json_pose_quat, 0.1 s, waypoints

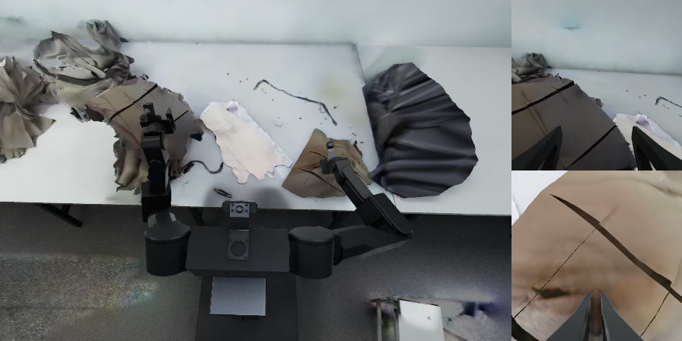R 479 -366 103, 49 10 -87, 19 -98 0, 9. L 500 317 438, 99 10 -13, 11 -99 2, 62. Camera -175 -47 1194, 50 1 -87, 2 -100 0
{"right": {"position": [0.479, -0.366, 0.103], "rotation": [0.026, -0.962, -0.091, -0.256], "gripper": 0.009}, "left": {"position": [0.500, 0.317, 0.438], "rotation": [0.029, -0.751, -0.045, -0.658], "gripper": 0.062}}

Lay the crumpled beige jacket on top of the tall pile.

{"right": {"position": [0.480, -0.361, 0.187], "rotation": [0.029, -0.953, -0.099, -0.285], "gripper": 0.000}, "left": {"position": [0.500, 0.316, 0.439], "rotation": [0.031, -0.752, -0.040, -0.657], "gripper": 0.063}}
